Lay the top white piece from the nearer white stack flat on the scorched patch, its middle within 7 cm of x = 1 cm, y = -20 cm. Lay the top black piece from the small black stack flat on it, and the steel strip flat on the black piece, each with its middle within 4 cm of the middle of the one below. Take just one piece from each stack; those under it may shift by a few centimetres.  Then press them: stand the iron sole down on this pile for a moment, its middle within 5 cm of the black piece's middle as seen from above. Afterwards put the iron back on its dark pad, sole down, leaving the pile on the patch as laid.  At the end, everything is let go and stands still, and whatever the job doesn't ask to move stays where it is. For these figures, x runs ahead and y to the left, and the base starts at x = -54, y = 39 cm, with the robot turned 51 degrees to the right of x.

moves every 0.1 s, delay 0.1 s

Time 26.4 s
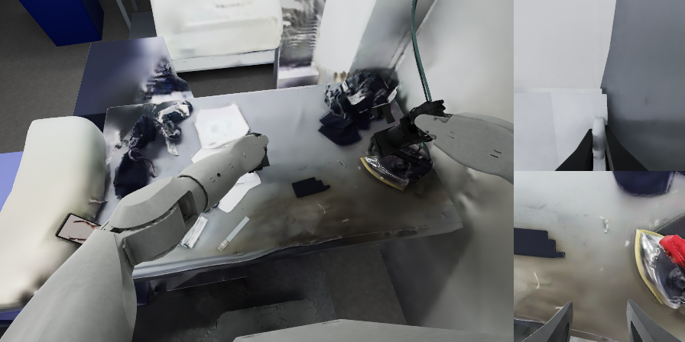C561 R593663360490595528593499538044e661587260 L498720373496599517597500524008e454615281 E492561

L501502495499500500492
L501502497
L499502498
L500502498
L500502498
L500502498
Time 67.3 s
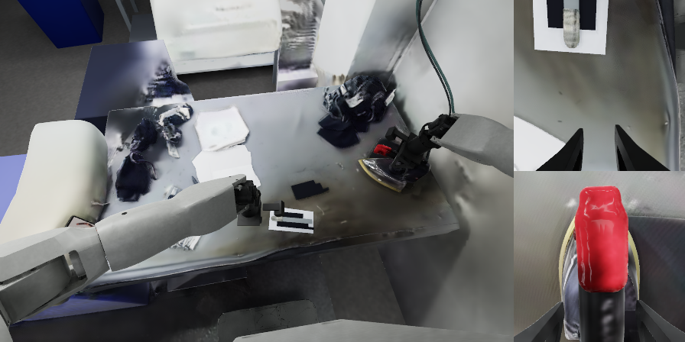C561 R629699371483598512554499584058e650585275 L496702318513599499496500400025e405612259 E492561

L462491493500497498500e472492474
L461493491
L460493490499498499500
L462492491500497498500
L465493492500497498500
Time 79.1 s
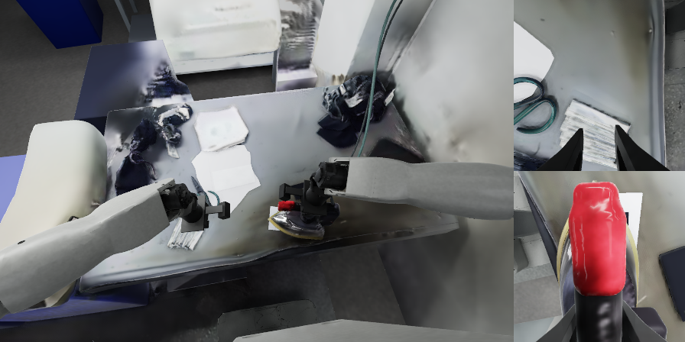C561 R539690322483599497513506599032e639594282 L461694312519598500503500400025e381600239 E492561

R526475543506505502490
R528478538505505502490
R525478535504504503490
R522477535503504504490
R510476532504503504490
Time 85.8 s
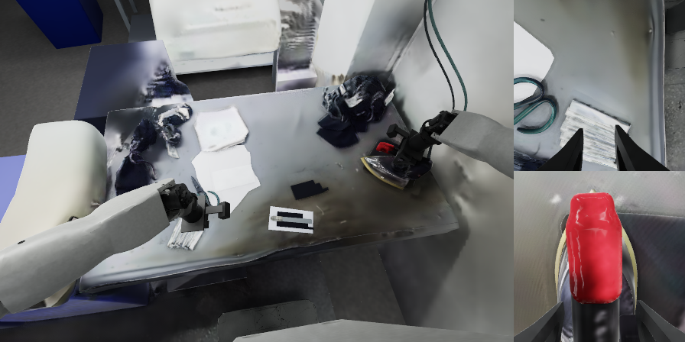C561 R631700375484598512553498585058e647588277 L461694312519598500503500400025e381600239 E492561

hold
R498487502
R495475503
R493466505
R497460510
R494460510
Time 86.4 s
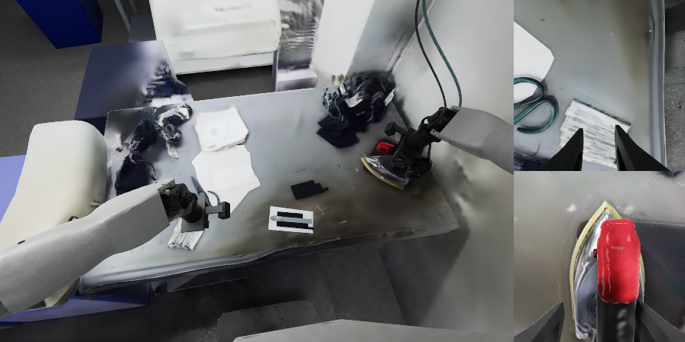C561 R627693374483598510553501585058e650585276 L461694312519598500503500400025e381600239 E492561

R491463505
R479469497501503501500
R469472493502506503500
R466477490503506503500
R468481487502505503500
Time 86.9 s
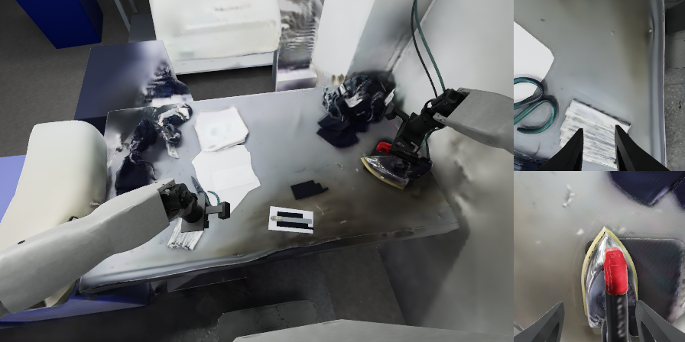C561 R618677376482597515559498581058e655579273 L461694312519598500503500400025e381600239 E492561

R473489484500505502500
R476492485500505501500
R479492489501504501500
R482491492501502502500
R488493493501502501500
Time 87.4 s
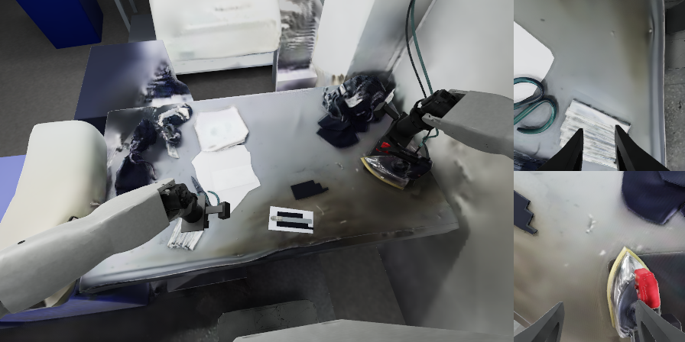C561 R604671371480596519565499576058e657578269 L461694312519598500503500400025e381600239 E492561

R491494494
R493495495500502500500
R494496496
R494496497500501501500
R495497496
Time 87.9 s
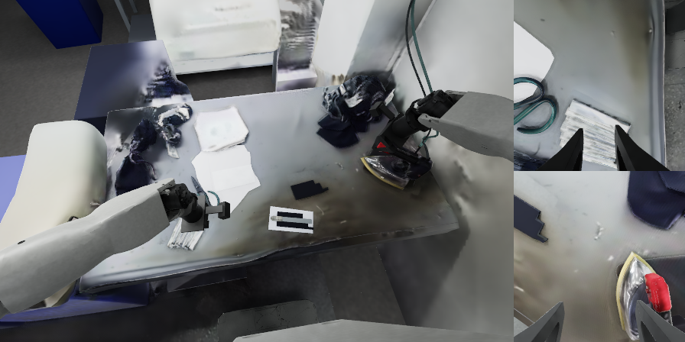C561 R600669370479596521568499574058e658578268 L461694312519598500503500400025e381600239 E492561

R495496497500502500500
R495496497
R497497498e502492502
Re502492502
R501497501
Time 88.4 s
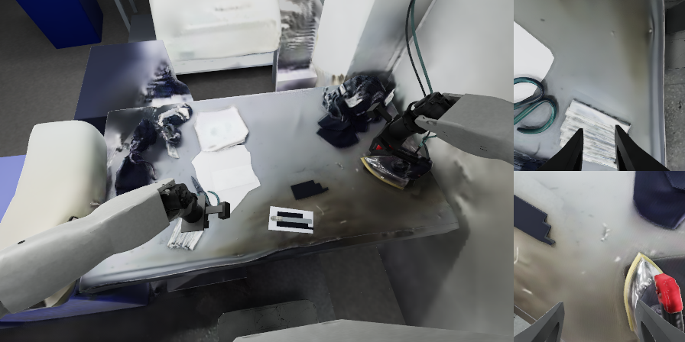C561 R597670367479596519569501572058e658578268 L461694312519598500503500400025e381600239 E492561

R500490508
R501494504
R501497501
hold
hold
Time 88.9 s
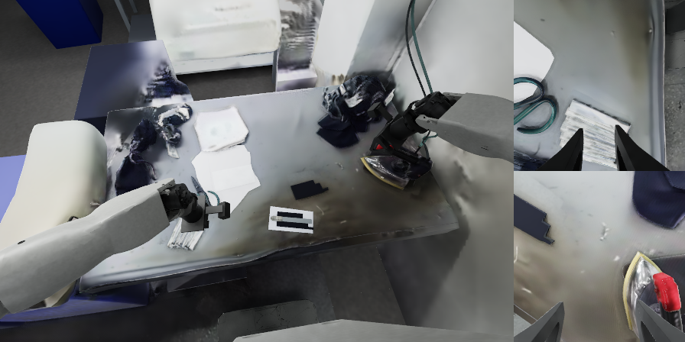C561 R597668368479596520569500572058e658577268 L461694312519598500503500400025e381600239 E492561

R500498501
hold
hold
hold
hold
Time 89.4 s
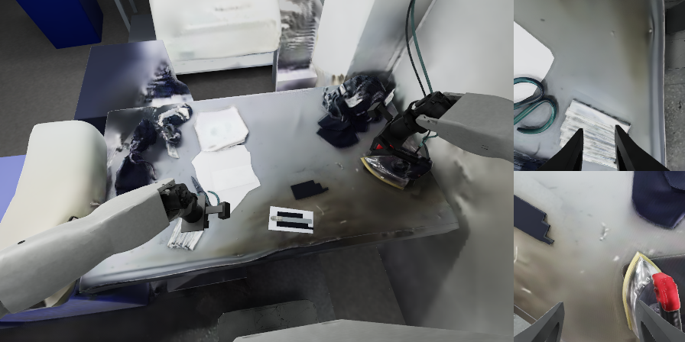C561 R597668368479596520569500572058e658577268 L461694312519598500503500400025e381600239 E492561

hold
hold
hold
hold
hold
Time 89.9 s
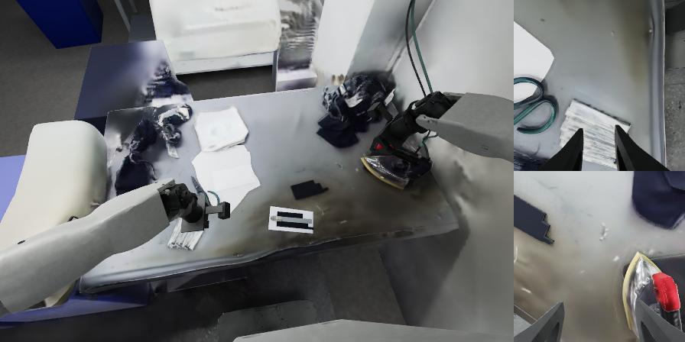C561 R597668368479596520569500572058e658577268 L461694312519598500503500400025e381600239 E492561

hold
hold
hold
hold
hold
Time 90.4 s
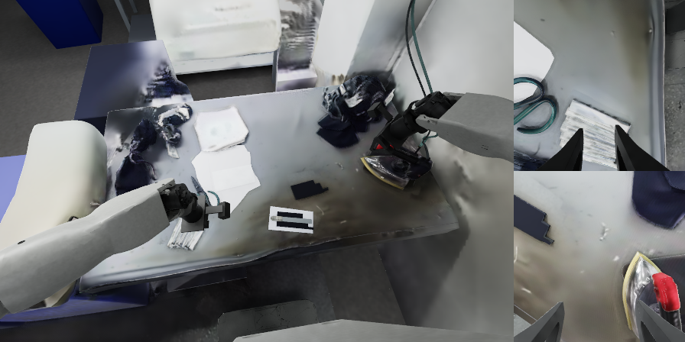C561 R597668368479596520569500572058e658577268 L461694312519598500503500400025e381600239 E492561

done
